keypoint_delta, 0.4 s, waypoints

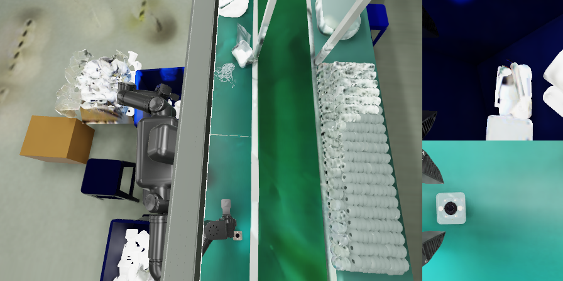R 83 1317 -102, 0 100 0, 100 0 3, 61. L -416 1538 827, -40 86 33, -36 18 -91, 90. Camera 1792, 0 96 28, 100 0 0

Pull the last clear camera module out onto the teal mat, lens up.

R500500500495500500504500501 L501357561498479610515410561
